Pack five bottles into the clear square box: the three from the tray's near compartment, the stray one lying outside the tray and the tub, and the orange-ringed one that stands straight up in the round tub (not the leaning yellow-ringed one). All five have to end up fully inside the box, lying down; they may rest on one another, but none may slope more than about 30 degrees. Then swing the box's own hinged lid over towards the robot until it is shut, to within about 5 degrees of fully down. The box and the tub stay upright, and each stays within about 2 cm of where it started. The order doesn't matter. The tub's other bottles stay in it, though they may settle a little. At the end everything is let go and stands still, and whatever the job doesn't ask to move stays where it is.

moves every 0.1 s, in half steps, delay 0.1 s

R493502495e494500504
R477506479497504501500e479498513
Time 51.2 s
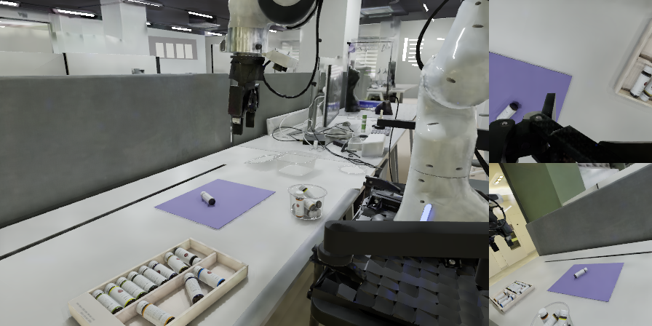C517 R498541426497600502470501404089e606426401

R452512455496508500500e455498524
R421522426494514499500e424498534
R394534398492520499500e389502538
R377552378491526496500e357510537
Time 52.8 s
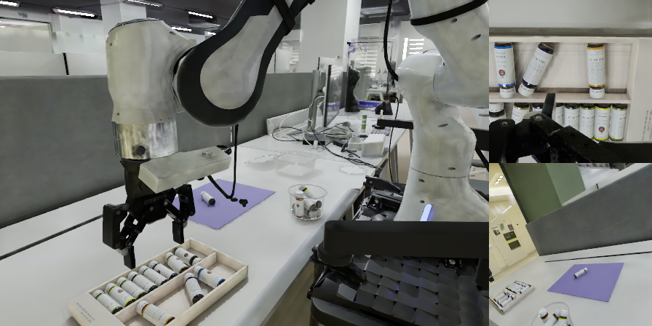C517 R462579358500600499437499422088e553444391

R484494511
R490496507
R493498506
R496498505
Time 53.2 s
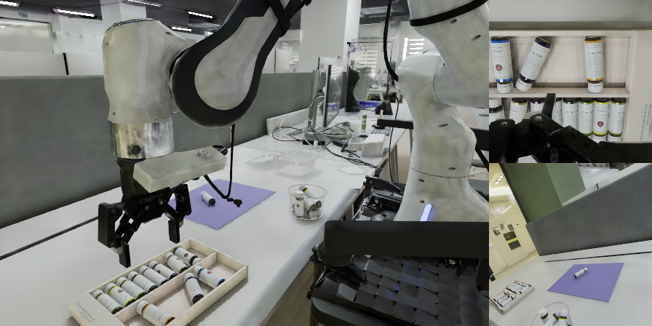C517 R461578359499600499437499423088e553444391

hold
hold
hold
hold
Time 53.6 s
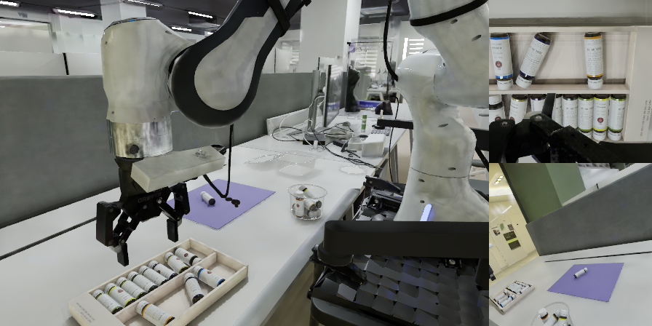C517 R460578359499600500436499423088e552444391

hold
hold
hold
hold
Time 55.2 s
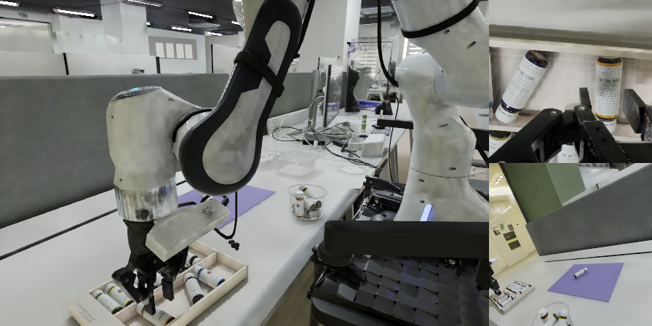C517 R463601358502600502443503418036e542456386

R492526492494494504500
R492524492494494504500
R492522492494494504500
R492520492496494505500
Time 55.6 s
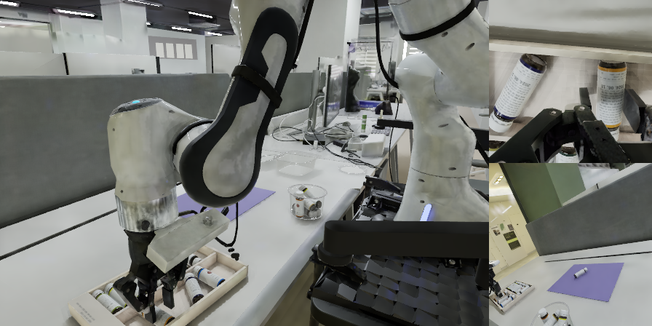C517 R463605358502600502443503418036e541458385

R492516492496494505500
R492510492496494505500
R492506492497496503500
R492502492497496503500
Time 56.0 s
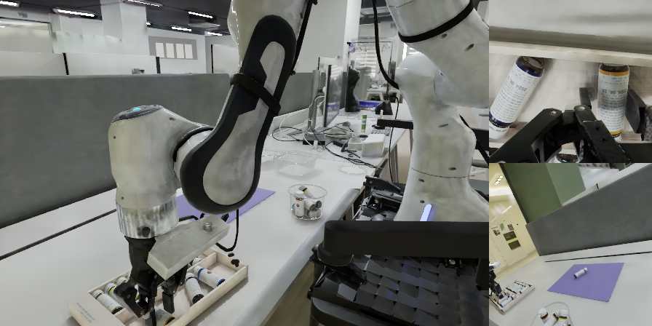C517 R463607358502600502443503418036e540459385

R494500493497496503500
R496500494495496502500
R500502496
hold
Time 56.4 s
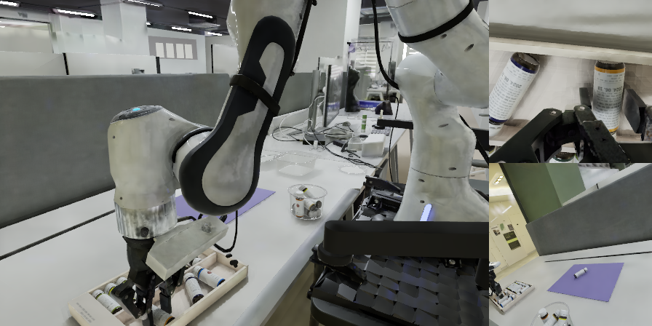C517 R461607357500600501445501416036e539460385

hold
hold
hold
R504498502
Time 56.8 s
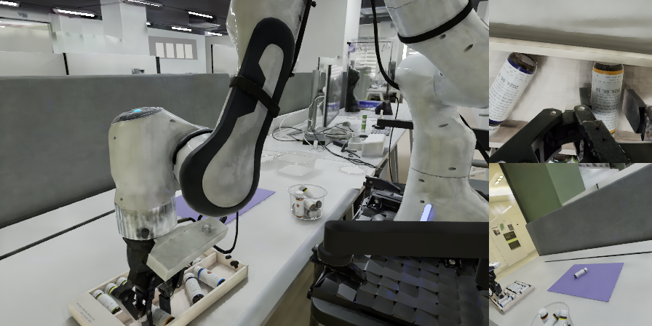C517 R461607357500600500445500416036e539460385

R504498500
R504498500
R503498499
hold
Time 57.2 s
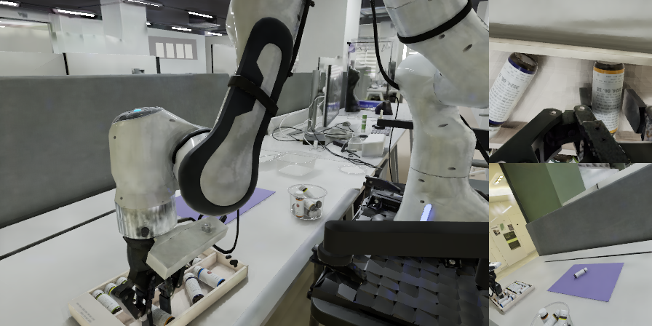C517 R462607357501600500445500417036e539460386

hold
hold
R502496501502500501464
R502496501502500501464
R502496501502500501468
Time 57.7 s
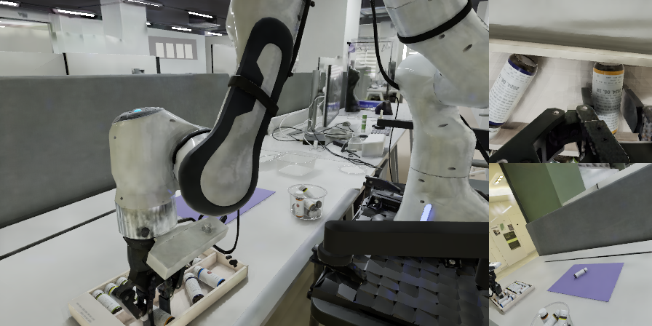C517 R462607357501600500445500417024e539460386

R502496501502500501476
R502496501502500501477
R502496501502500501477
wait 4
R500458500
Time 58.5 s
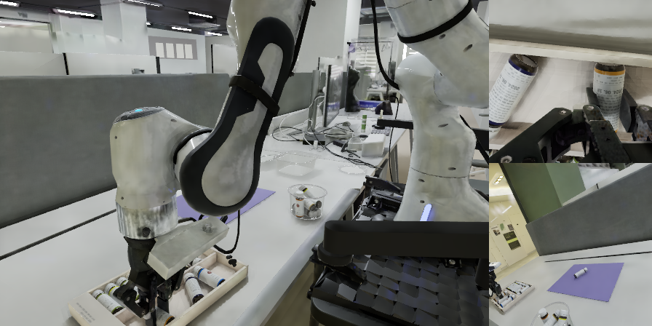C517 R462607357500600500445500416024e540459386

R500418500
R504384506
R510362513
R522362534
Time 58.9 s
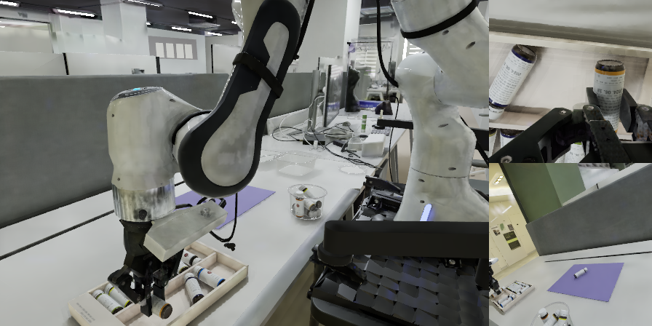C517 R460595356498600500446499416024e545453387

R531370553
R530414551
R522454538
R516486523
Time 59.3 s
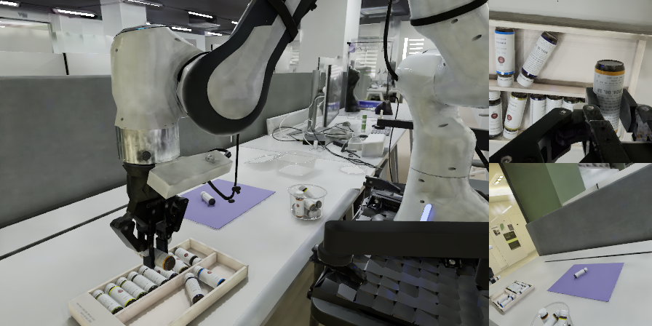C517 R464577361498600501444499417024e554443391

R508504512
R503508508
R498506505
R496504505
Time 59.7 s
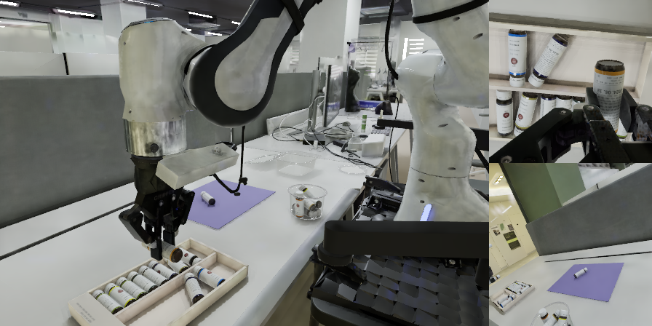C517 R465578362499600501445500417024e555442392

R495502502
R493502497
R493502495
R492502492
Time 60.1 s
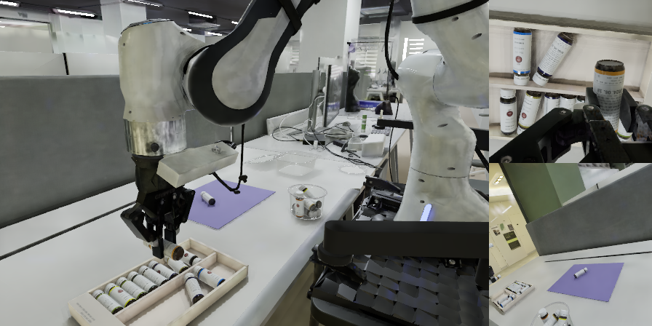C517 R465578363500600501445501416024e555442392

R494504493
R495504496
R496504498
hold
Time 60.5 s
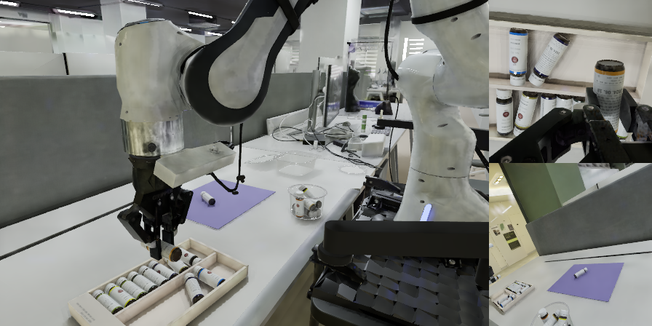C517 R464578362500600500445500416024e554442392

hold
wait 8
R498498510e501498503
R489498535e498500510
R475500572e492502523
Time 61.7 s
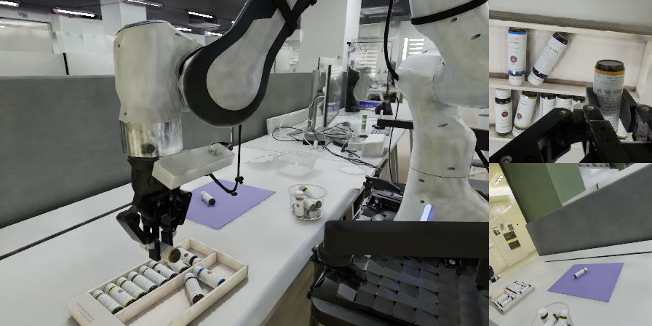C517 R464578363500600500445500417024e554443393

R458500619e486504536
R446500666500502500490e480506550
R443502709e475510561
R446506745502502501490e472514573
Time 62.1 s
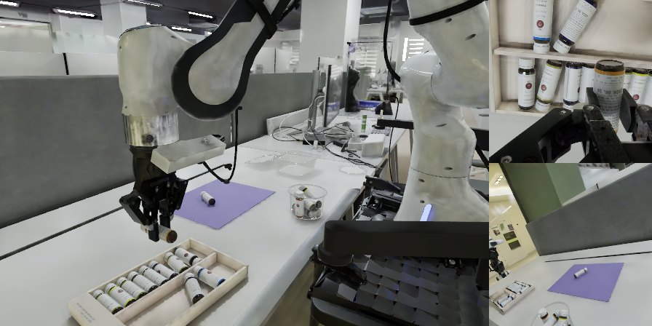C517 R457578385500600500444500417024e552443400

R458508777e474518585
R478510805502502501490e476520594
R490510714e482516566
R508508729e487518573
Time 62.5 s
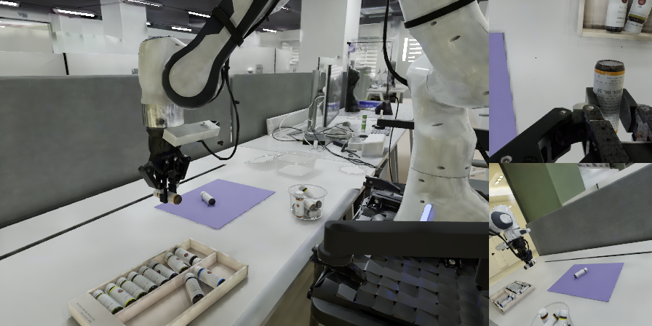C517 R454578430500600501441501419024e550444412

R531508750503500499490e493520580
R564506804e500522598
R555506737e500518579
R583506751503500499490e509520587
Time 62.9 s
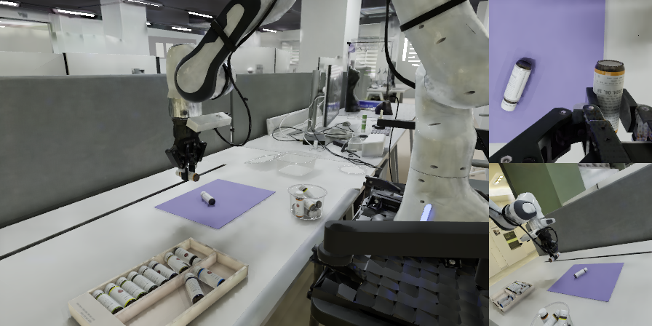C517 R464578475500600503440502420024e551446427

R611506757503500499490e517520591
R585506689e512518567
R621506716e522520578
R654504726503500497490e531520584
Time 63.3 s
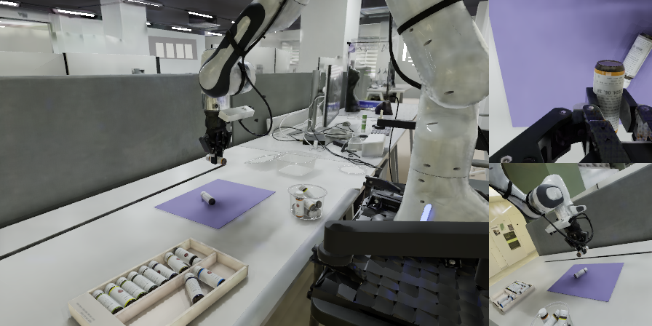C517 R479578505500600503439503420024e554448438

R620504669e523518563
R653504684e535520570
R677504683502498496490e542520573
R710504692e551522577
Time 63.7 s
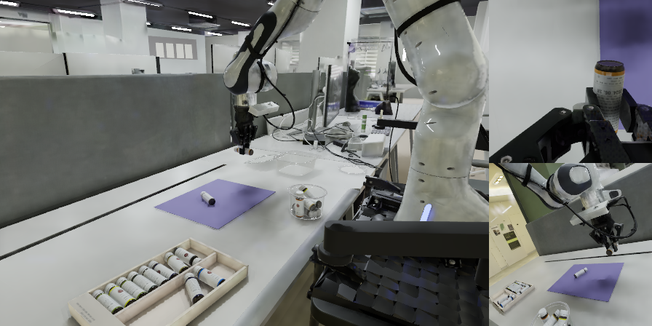C517 R504577534502600504439505421024e561449448

R659504640e538518558
R663504625503500497490e542518554
R656504606e541516546
R663504601e541516545
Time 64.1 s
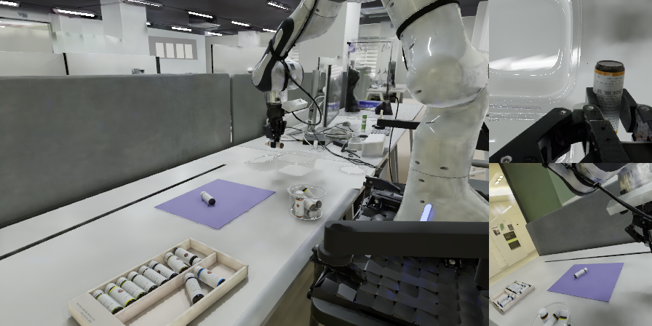C517 R533577556503600505438506422024e569451457

R659504590e542516543
R634504573502498496490e535516535
R586504547e522512525
R536504527e507510514
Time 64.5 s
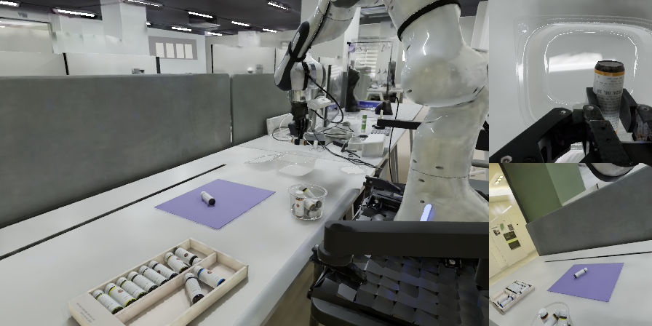C517 R557577567504600505438507422024e575452462

R504504515
R491504509
R492504508
R493504506
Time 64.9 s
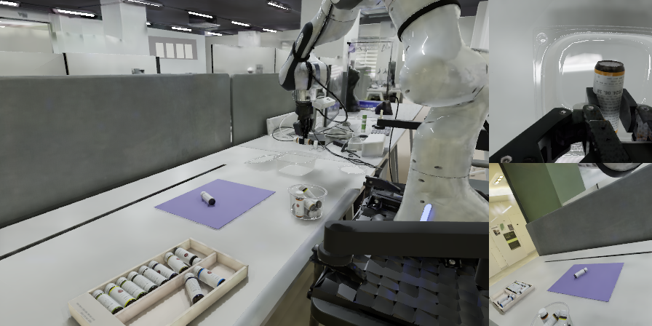C517 R558577568504600505438506422024e576453463

R495504507
R495504507
R499504506
R502502505
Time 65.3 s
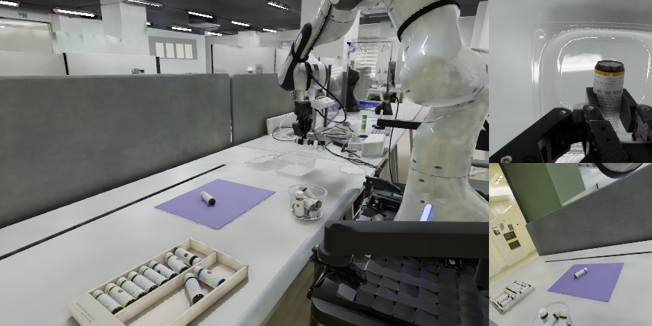C517 R557577569504600505439507421024e575453464

R505500504
R505498502
R505498502
R504498502
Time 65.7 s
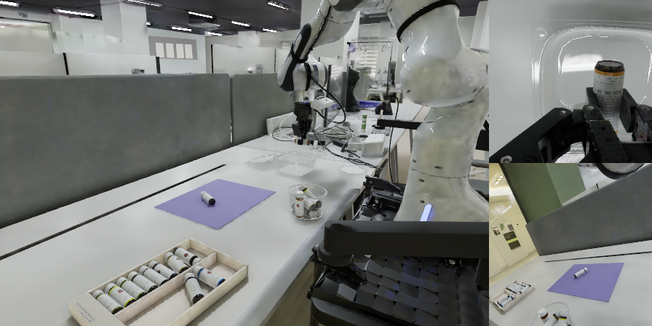C517 R558577569505600505439507421024e575453464

hold
hold
hold
R504526515510502491490
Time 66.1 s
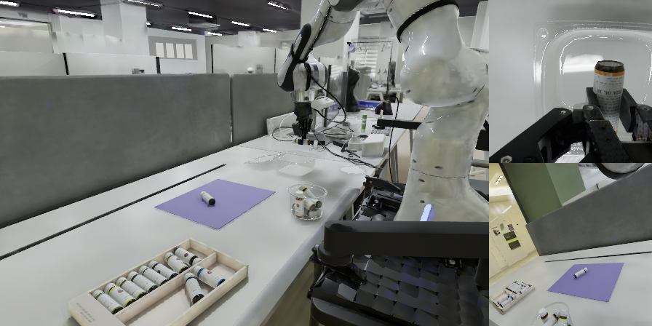C517 R558577569505600506439507421024e574454464

R507552529520504485490
R505560528522506486490
R502578525523508484490
R503578523520508485490
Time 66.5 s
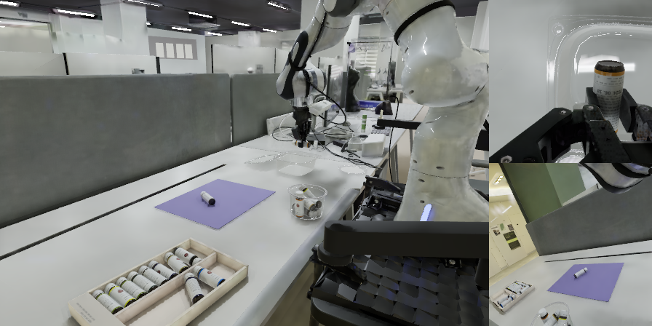C517 R558584573512598515441519422024e571458465

R507572523519508487490
R505550518513508490490
R505542513509508495490
R503534512507508499490
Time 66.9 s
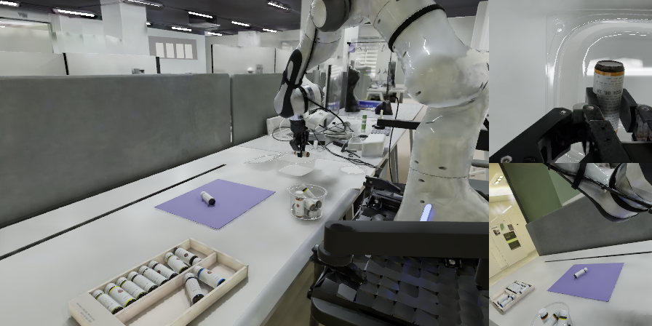C517 R559593575518596521441528424024e565464467

R503532512504508500490
R502530510504506500490
R501528507504506500490
R501526507504506500490
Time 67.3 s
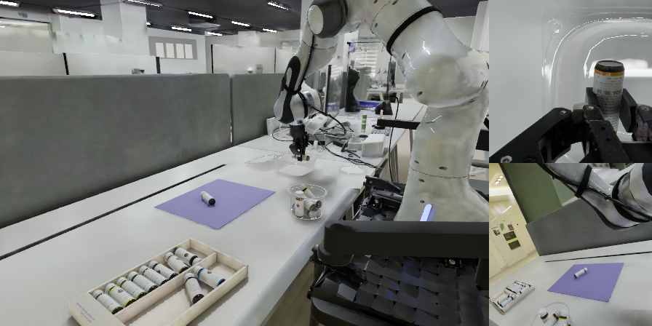C517 R559597576519596522441529424024e564467468

R499526506504506500490
R499524506504506500490
R499524506504506502490
R500518504502508501490
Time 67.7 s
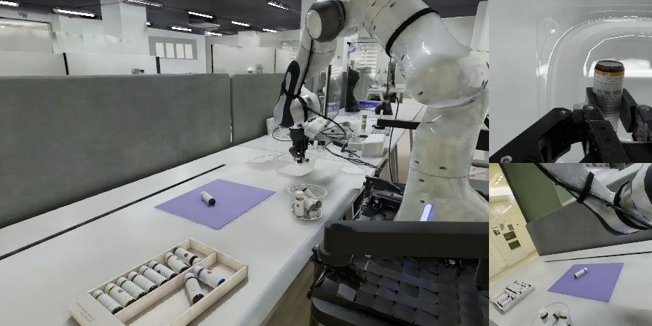C517 R559600577520595523442530425024e563469469

R500512504502508501490
R500508504502508501490
R501504503502506501490
R502504501502506501490
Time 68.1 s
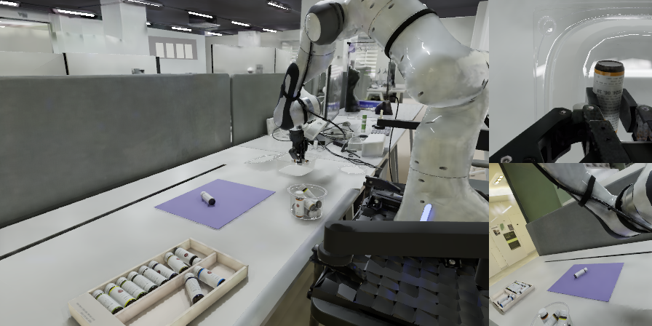C517 R559601577520595523441531425024e563470470

R502504501502506501490
R500504500
hold
hold
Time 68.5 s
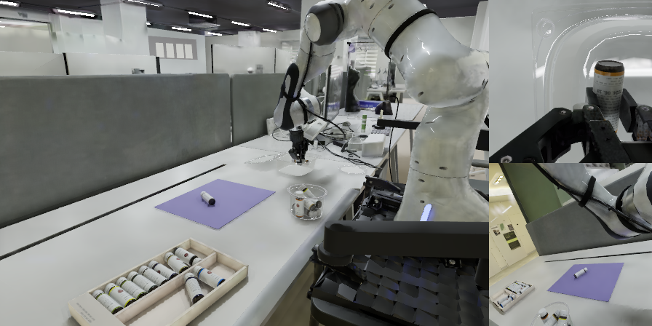C517 R559602577520595523440531427024e563471470

R500502500502500501514
R500500500500500500513
R500500500500500500513
R501500498500500500505
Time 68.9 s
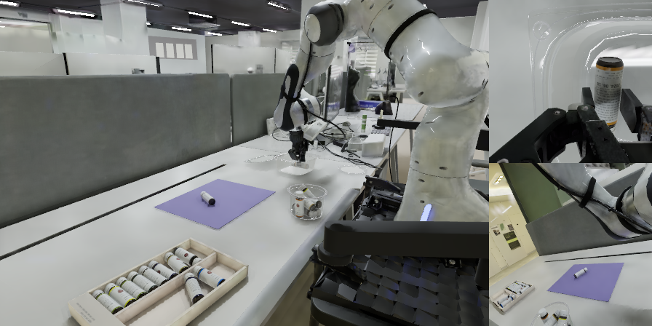C517 R559602577520595524439531427037e563471470

hold
hold
hold
hold
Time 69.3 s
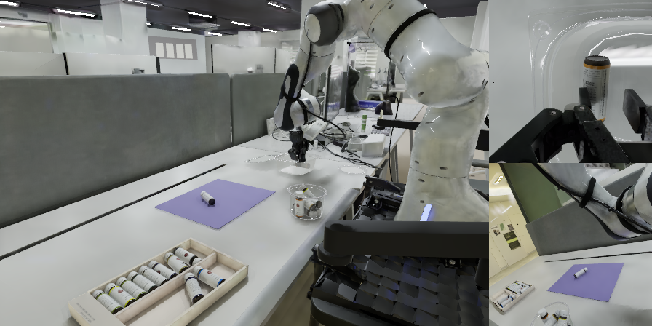C517 R559602577520595524439531427036e563471470

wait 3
R496464489497500503500
R492428483493500506500
R483396469486500511500
R479374449477500516500
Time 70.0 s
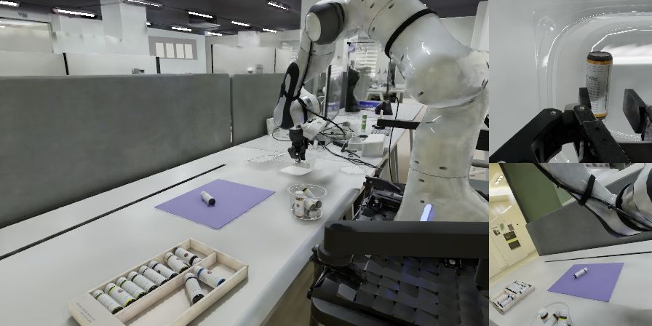C517 R558595578519595523438530427036e565466468

R475368434467498525500
R469374423462496531500
R476410435468496527500
R484446451480494522500
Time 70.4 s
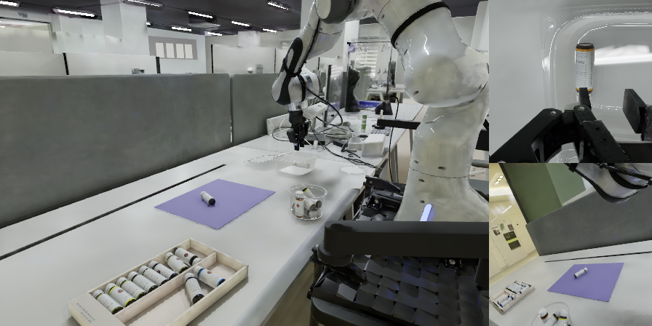C517 R556579572511599511435515426036e570457464

R488478464487494514500
R487496470489494510500
R486500472491496509500
R487496479491496509500
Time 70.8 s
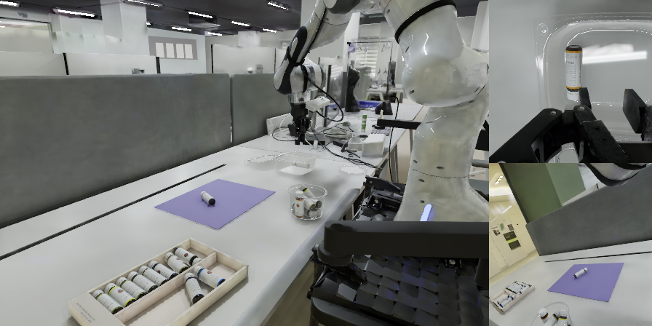C517 R555578570509599509435512425036e572454463

R492492483494496508500
R498490490495496507500
R501490494
R500492496
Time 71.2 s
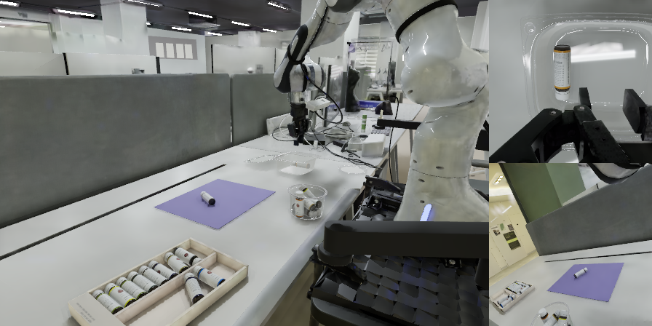C517 R554577568505600506436508423036e573454463

hold
hold
R498504499
R501504503
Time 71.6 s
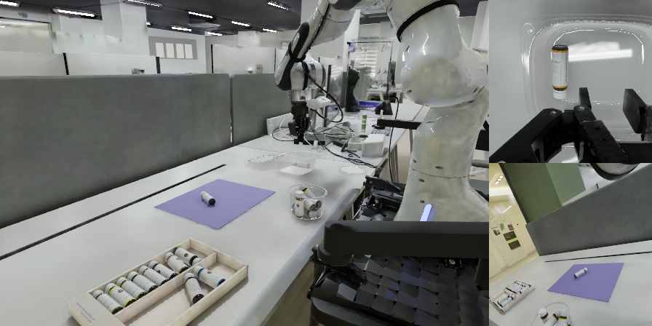C517 R554577568504600505437507423036e574453463

R501504503
R500502504
R500502504
R500502504
R500502504
R500502504
R495502502e496502500
R478502495501502498500e491502496
R453502482502504501500e483498490
R420504464502508501500e473496482
R388504442502510501500e465492471
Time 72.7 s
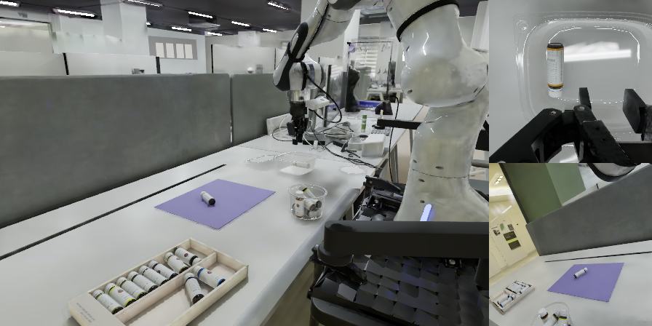C517 R550577566504600505436507423036e572453462

R362502421501512503500e460488462
R345500401501514503500e456482452
R334496381501516503500e456476441
R329494358503518503500e457472433
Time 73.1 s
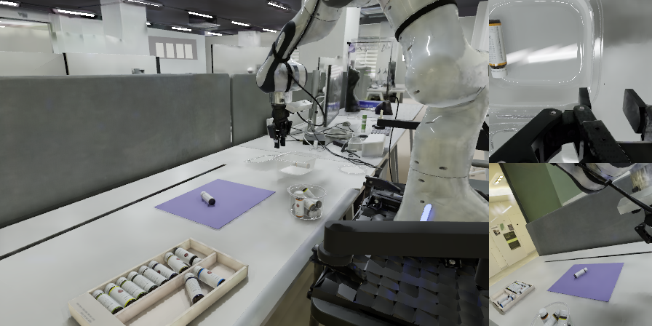C517 R526579553503600503433504426036e566452456

R327494338503518503500e459470425
R328492316504518502500e462466418
R335492296502520501500e466466413
R346492279502520501500e472466409
